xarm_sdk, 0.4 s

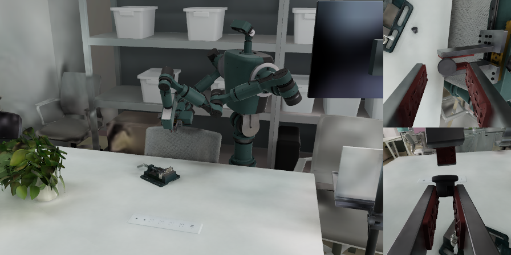R 441 101 233, 46 86 -21, 88 -48 -6, 11. L 457 125 268, -25 -50 -83, -37 -74 56, 31. Camera 939 1742 870, -32 -88 -34, -94 34 0
right.set_servo_cartesian([441.4, 101.5, 233.5, -163.4, -77.3, 45.1])
right.set_gripper_position(105)
left.set_servo_cartesian([457.2, 125.1, 268.0, 145.9, -0.1, -26.5])
left.set_gripper_position(306)

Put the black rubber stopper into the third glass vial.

right.set_servo_cartesian([445.2, 99.1, 233.5, -180.5, -77.8, 63.9])
right.set_gripper_position(0)
left.set_gripper_position(299)
